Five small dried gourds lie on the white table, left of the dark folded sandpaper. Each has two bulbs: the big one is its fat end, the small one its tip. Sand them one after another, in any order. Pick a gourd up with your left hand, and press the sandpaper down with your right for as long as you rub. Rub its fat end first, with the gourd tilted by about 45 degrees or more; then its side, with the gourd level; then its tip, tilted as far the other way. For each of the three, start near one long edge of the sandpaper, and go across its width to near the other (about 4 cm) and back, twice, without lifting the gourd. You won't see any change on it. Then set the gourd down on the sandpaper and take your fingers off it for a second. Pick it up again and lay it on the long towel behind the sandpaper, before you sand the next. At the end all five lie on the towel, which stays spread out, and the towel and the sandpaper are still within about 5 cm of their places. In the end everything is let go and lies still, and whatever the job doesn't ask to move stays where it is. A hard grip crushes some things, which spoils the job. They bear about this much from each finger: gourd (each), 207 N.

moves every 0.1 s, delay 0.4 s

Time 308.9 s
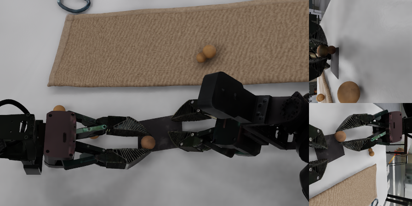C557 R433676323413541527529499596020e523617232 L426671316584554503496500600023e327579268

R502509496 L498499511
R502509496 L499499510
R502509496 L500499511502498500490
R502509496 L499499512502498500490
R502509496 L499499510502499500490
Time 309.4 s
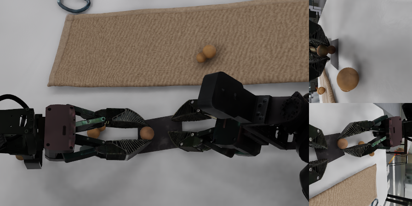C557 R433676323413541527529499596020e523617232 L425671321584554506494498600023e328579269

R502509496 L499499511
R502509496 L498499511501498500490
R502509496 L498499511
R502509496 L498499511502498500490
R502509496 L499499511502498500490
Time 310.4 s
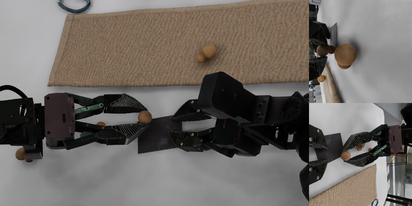C557 R433676323413541527529499596020e523617232 L424671328584553512488495599023e330580270

R502509496 L502500492499502500490
R502509496 L501500492
R502509496 L501500491499502500490
R502509496 L501500494
R502509496 L501500495
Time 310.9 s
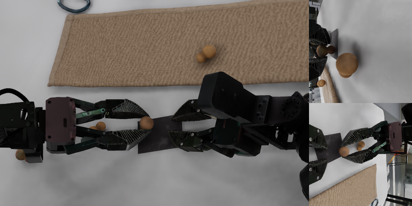C557 R433676323413541527529499596020e523617232 L425671325584554510491496600023e329580269

R502509496 L501500493499502501490
R502509496 L501500495
R502509496 L501500495
R502509496 L501500493500502500490
R502509496 L501500495
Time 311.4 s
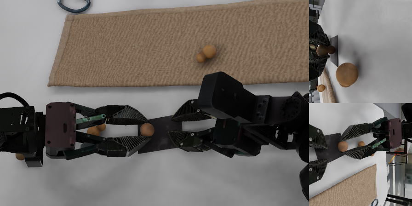C557 R433676323413541527529499596020e523617232 L425671322584554507493498600023e329580269

R502509496 L501500498
R502509496
R502509496
R502509496
R502509496
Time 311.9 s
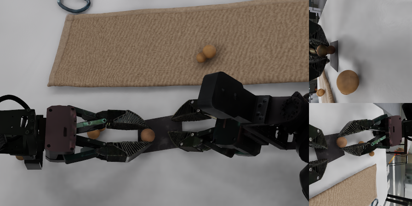C557 R433676323413541527529499596020e523617232 L426671319584554505495499600023e328579269

R502509496
R502509496
R502509496
R502509496 L500500497
R502509496 L501500494499501500490
R502509496 L500500496
R502509496 L500499496
R502509496 L500499495499501500490
R502509496 L500499497
R502509496
R502509496 L499499502
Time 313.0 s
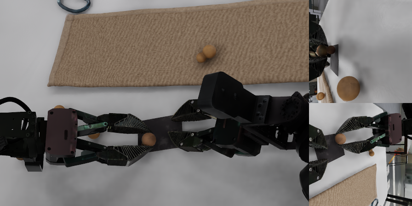C557 R433676323413541527529499596020e523617232 L426671317584554503496499600023e328579268

R502509496 L499499502
R502509496 L499499503
R502509496 L500499502
R502509496 L500499502
R502509496
R502509496
R502509496
R502509496 L499496503499499508490
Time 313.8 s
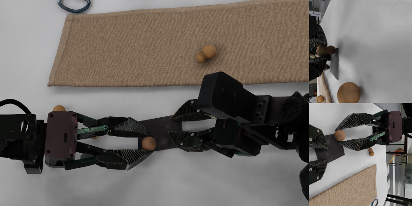C557 R433676323413541527529499596020e523617232 L426671316584554502498500600023e327578268

R502509496 L498493505497498515490
R502509496 L500489506498498516490
R502509496 L502490506498498516490
R502509496 L502494506498498516490
R502509496 L504496507498498516490
R502509496 L504499505498497516490
R502509496 L503500506499497516490
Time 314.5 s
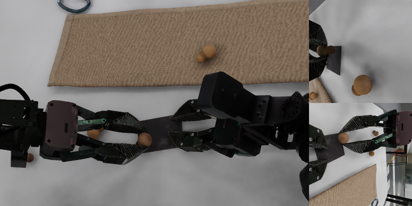C557 R433676323413541527529499596020e523617232 L424670317570571503493503600023e327573271

R502509496 L503502505499498515490
R502509496 L504502505499499513490
R502509496 L503503504499499510490
R502509496 L501504504500498511490
R502509496 L501506502499497512490
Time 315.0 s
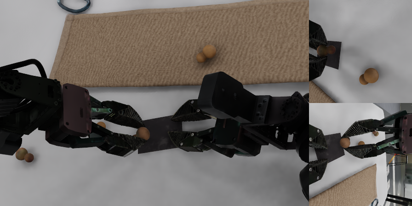C557 R433676323413541527529499596020e523617232 L423671320544590504486503599023e334571280

R502509496 L505504501499498510490
R502509496 L502502501500499505528
R502509496 L502500501500500501528
R502509496 L500500501500500500524
R502509496 L500500501500500500510
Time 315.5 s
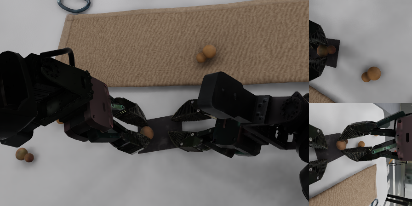C557 R433676323413541527529499596020e523617232 L423674321523597504482500598023e346573290

R502509496
R502509496
R502509496
R502509496
R502509496
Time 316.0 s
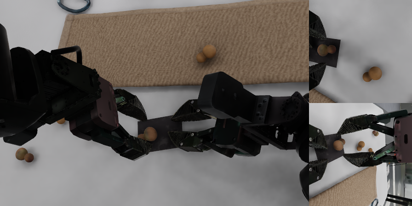C557 R433676323413541527529499596020e523617232 L424674321520598504481500598048e349574291

R502509496
R502509496
R502509496
R502509496
R502509496
R502509496
R502509496
R502509496
R502509496 L500500500500500500460
R502509496 L500499500500500500460
R502509496 L500500500500500500461
R502509496 L500500499500500500479
R502509496 L500500499500500500478
R502509496 L500500499500500500478
R502509496 L501488502501500500490
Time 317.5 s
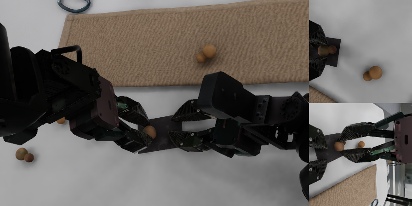C557 R433676323413541527529499596020e523617232 L424674322520598504481500598022e349573292

R502509496 L502477504502500499490
R502509496 L508467519504500498490
R502509496 L511466529504500499490
R502509496 L515474534503500499490
R502509496 L514485535503499499490
R502509496 L511492530
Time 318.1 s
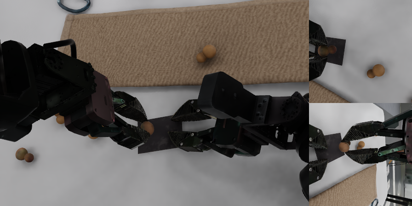C557 R433676323413541527529499596020e523617232 L425668323521598506481498598023e349571292

R502509496 L511498529502500500490e517490511
R502509496 L512502533503500499490e519492511
R502509496 L510503530
R502509496 L508509526502500500490
R502509496 L509514522
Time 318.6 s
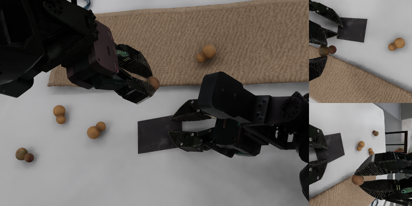C557 R433676323413541527529499596020e523617232 L432659338523597510481495598023e356566297

R502509496 L506515517502499500490
R502509496 L504513513
R502509496 L502508508
R502509496 L501508505
R502509496 L501510503501500500490
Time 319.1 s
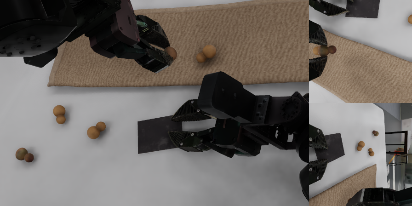C557 R433676323413541527529499596020e523617232 L439663352524596513481491598023e365565301

R502509496 L500510501
R502509496 L500509501
R502509496 L501508502501500499490
R502509496 L501508501
R502509496 L499508501
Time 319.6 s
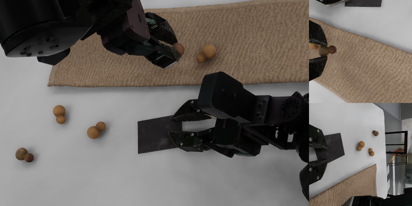C557 R433676323413541527529499596020e523617232 L440667355525596515480490598023e368568301

R502509496 L499505502
R502509496 L500503500501500500528
R502509496 L500501500501500500528
R502509496 L500500499500500500524
R502509496 L500500500500500500510
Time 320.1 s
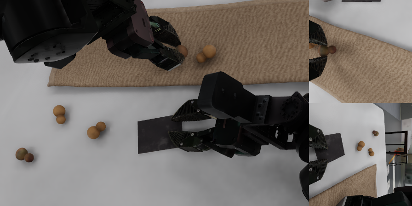C557 R433676323413541527529499596020e523617232 L440671356525595516480489597023e369570301

R502509496
R502509496
R502509496
R502509496
R502509496
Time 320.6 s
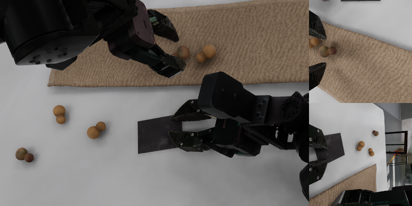C557 R433676323413541527529499596020e523617232 L440671356525595517480488597048e369570301

R502509496
R502509496 L497489498497496502500
R502509496 L493477495494492504500
R502509496 L489472493495492503500
R502509496 L481476488496492503500
R502509496 L479483486496493503500
R502509496 L480486485497494502500
R502509496 L475489482496494503500
R502509496 L476493482496494503500e486490497
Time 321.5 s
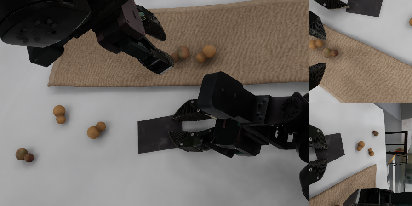C557 R433676323413541527529499596020e523617232 L436664353519597512471494595048e369566302

R502509496 L477496482496494503500e486490497
R502509496 L472497481496493504500
R502509496 L474499483497493503500
R502509496 L477501481497494503500
R502509496 L473503479496493504500e486490495
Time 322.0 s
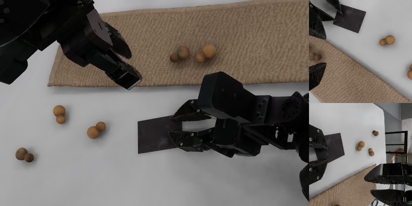C557 R433676323413541527529499596020e523617232 L423658344512599507460498592048e361563300

R502509496 L476504480496493503500e487486496
R502509496 L475504485497494504500
R502509496 L479506485497495503500
R502509496 L482507486498495503500
R502509496 L485507488498496502500e494492497
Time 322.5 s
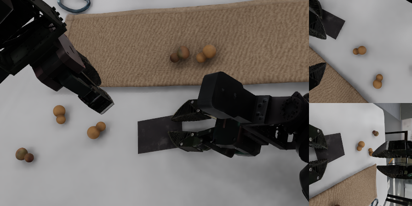C557 R433676323413541527529499596020e523617232 L409659335505600502449500586048e353562297

R502509496 L491505491498498501500e497489500
R502509496 L491504496499497502500
R502509496 L494506497499496502500
R502509496 L495507497498497502500
R502509496 L496506496498498502500e505495504
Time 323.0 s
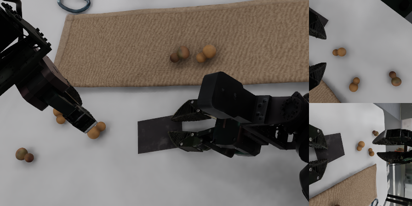C557 R433676323413541527529499596020e523617232 L400662329500600499441501581048e349560295

R502509496 L497505496499497502500e504493503
R502509496 L496504499500497502500
R502509496 L496505499499498502500
R502509496 L497504499
R502509496 L499502499
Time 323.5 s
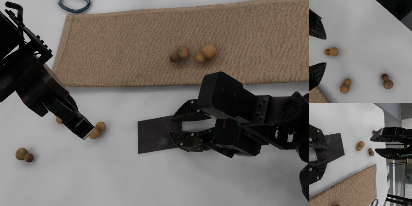C557 R433676323413541527529499596020e523617232 L397664327496600496437501578048e349558296

R502509496
R502509496
R502509496
R502509496
R502509496
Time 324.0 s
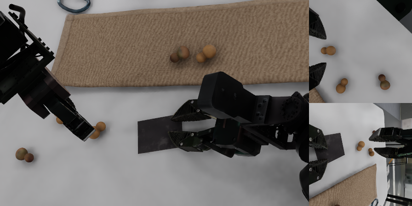C557 R433676323413541527529499596020e523617232 L396666326495600496436500576048e350558296

R502509496
R502509496
R502509496498501499500 L499510499500499500500
R502509496 L499520498
R502509496 L499522497
R502509496 L500518499
R502509496 L501511501
R502509496 L500506500
R502509496 L500502501500500499460
R502509496 L500501500500500500460
R502509496 L500500501500499500461
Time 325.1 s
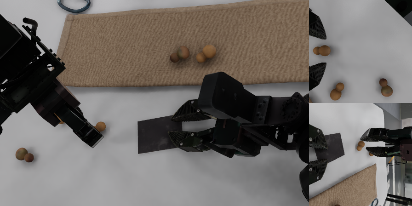C557 R433676323413541527529500596020e523617232 L395674326494600495435500576048e352562296

R502509496 L501501500500500500479
R502509496 L501501500500500500479
R502509496 L501500500500500500479
R502509496 L502491499501504493490e486489494
R502509496 L504481499501509487490e472483485
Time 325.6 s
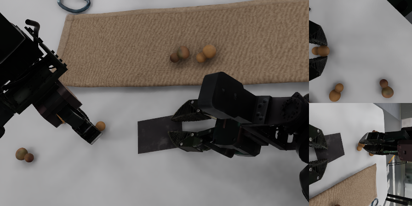C557 R433676323413541527529500596020e523617232 L395675326494600495435500576022e351562296

R502509496 L503476501503510486490
R503509496 L511477500504510485490
R503509496 L514481498504510485490
R502509496 L517483497504510486490
R502509496 L519488494504510486490
R502509496 L520492494505510486490
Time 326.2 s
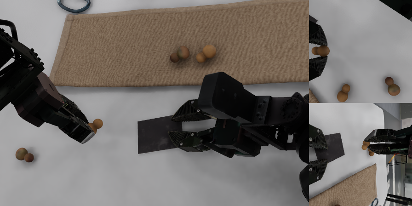C557 R433676323413541527529500596020e523617232 L398668325512599496445510583022e342557291

R502509496 L520498493505509486490
R502509496 L521501491505509486490
R502509496 L520505491505509486490
R502509496 L520507492506508486490
R502509496 L517511492506507486490
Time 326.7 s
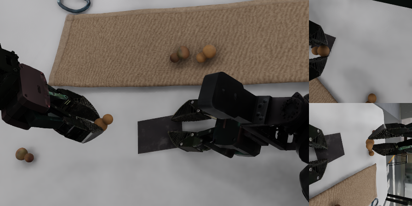C557 R433676323413541527529500596020e523617232 L408662323538592498466516593022e331556282

R502509496 L515514493507507486490
R502509496 L506511495504504493490
R502509496 L503512496503503494490
R503509496 L507510500505504491490
R503509496 L505515495504504492490
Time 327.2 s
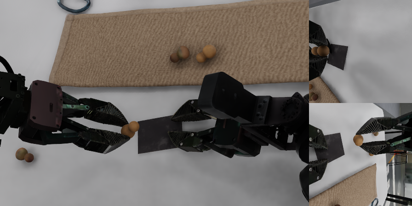C557 R433676323413541527529500596020e523617232 L420664319562578499486512598022e327561276

R502509496 L503509498502502496490
R502509496 L500508499502501497490
R502509496 L501506501503502496490
R502509496e503498502 L500509500502502496490
R503509496e503498502 L501507500503502496490
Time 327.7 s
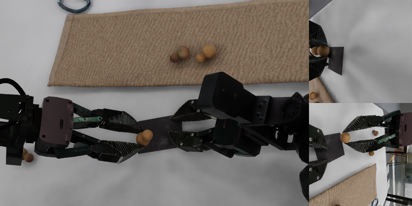C557 R433676323413541527529500596020e523617232 L423669317573569500495506600022e327567275

R503509496 L500508500503501496490
R503509496 L500507500502501496490
R503509496 L500507500502501498490
R503509496 L500503501
R502509496
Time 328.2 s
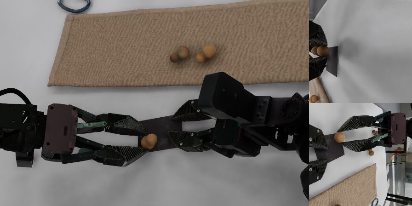C557 R433676323413541527530500595020e524617233 L424672317578563500499502600022e329571275

R502509496
R503509496
R503509496
R503509496
R503509496
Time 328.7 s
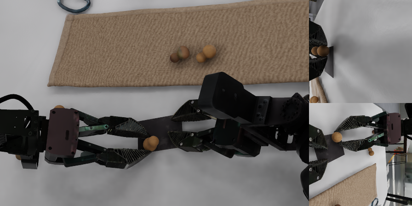C557 R433676323413541527530500595020e524617233 L425674316580560500500500600022e330573275

R502509496
R503509496 L499501505
R503509496 L497500510501499500490
R502509496 L496499513501498500490
R503509496 L495499514501497500490
R503509496 L497500513502498500490
R503509496 L500501512502498500490
R503509496 L501502512
R502509496 L499503516501497501490e504503504
R503509496 L499503516502497501490
